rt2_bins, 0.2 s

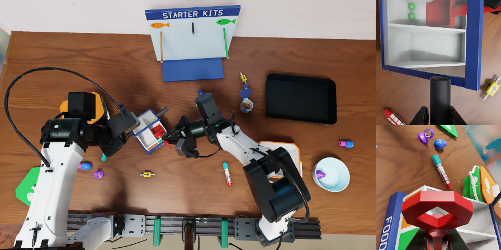R 290 86 104, -25 91 -32, 54 41 74, 13. L 277 212 174, 15 -31 -94, -78 -62 8, 13. Camera 145 6 874, 25 1 -97, 3 -100 0

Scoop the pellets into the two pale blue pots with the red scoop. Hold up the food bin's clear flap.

0 128 128 128 128 128 128 255 128 128 128 128 128 128 233
